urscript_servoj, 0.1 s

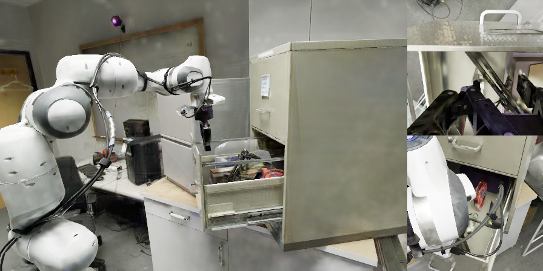R joints 8 -4 -19 -97 -4 95 38, 535 -122 409, 3 -4 -100, 75 66 0, 50. Camera -170 -598 659, 80 55 -23, 56 -83 -5
servoj([0.1465, -0.0730, -0.3375, -1.6920, -0.0646, 1.6651, 0.6691])
rq_move(110)

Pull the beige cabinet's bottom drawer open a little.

servoj([0.1546, -0.1124, -0.3230, -1.7336, -0.0756, 1.6649, 0.6933])
rq_move(109)
